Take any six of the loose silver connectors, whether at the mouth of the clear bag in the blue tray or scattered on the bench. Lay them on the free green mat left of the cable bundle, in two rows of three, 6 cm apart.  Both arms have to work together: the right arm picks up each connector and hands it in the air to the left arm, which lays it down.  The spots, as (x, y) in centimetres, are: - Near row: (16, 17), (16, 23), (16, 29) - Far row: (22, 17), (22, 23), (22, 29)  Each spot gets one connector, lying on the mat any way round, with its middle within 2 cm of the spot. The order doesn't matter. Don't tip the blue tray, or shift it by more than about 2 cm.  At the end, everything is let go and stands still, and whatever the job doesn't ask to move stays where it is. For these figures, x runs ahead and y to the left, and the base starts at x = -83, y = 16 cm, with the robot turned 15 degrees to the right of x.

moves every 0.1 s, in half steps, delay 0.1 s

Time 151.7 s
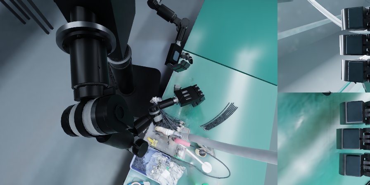C571 R587727316519597485410523536022e481671251 L586692362569448449435485426024e528670477 E500550

R480500502502534502500e446516583
R474502501502544502500e445510608
R470504504502544502500
R471502506504544501500
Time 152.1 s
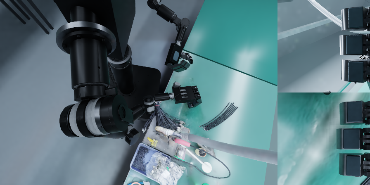C571 R583728315514597481422522558022e474672266 L586692363569448449435485426024e528670477 E500550

R473500506502544500500
R473500508502542500500
R473500508502540500500
R473500508502538500500
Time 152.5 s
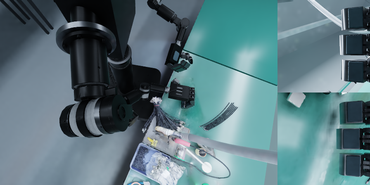C571 R577729315507597478445522580022e475668289 L586692362569448449435485426024e528670477 E500550

R478498511502534500500
R480498510500530502500
R488488511500516502500
R493480516
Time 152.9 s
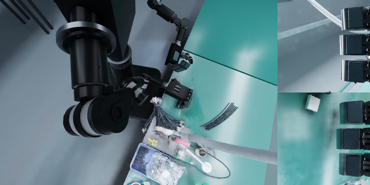C571 R574727315501597477467522592022e483657308 L586692363569448449435485426024e528670477 E500550

R494482511505494503500
R493482507507488505500
R496492511512470508500
R497504513515456513500
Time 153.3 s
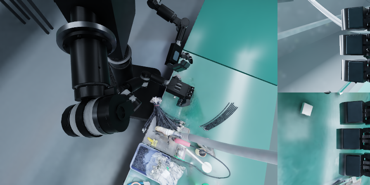C571 R574723317500598480459518590022e476663299 L586692363569448450435485426024e528670477 E500550

R498504511515450515500
R498506509516448517500
R500506508516450517500
R501504506515450515500
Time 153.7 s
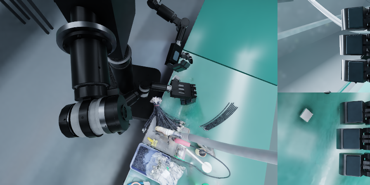C571 R574723321494599491428502569022e463671276 L586692363569448450435485426024e528670477 E500550

R502502502511462512500
R504502497506472509500
R501504496503486505500
R502502491
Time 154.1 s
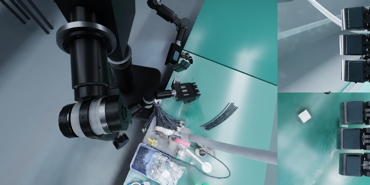C571 R574723323487599496412491547022e463673262 L586692363569448450435485426024e528670477 E500550

R503500493
R503500493
R503500493
R501500494
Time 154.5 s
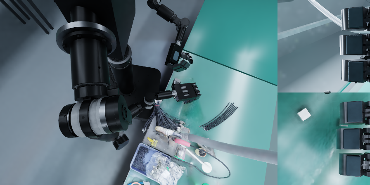C571 R574723323487599496412490546022e464672261 L586692363569448450435485426024e528670477 E500550

hold
hold
hold
hold
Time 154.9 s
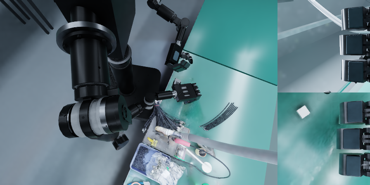C571 R574723322487599496412490547022e464672261 L586692363569448450435485426024e528670477 E500550

hold
R514500499501498496509
R526500499503496493509
R534506495501494494507
R534512495501492494507
R522512495499496494500
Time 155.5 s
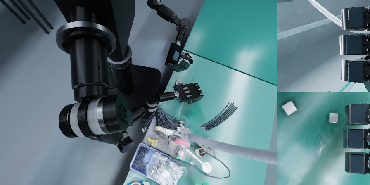C571 R580724323492600499410493542035e470672256 L586692363569448449435485426024e528670477 E500550

R507512496
R502506498
hold
hold
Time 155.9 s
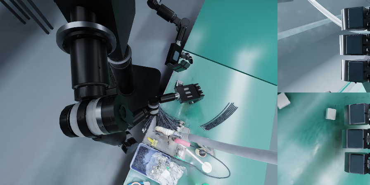C571 R581726322493600497410495542035e473672255 L586692363569448450435485426024e528670477 E500550

hold
R500502500500502500500
R500504498498506502500
R500504500498506502500
R500504500500506500500
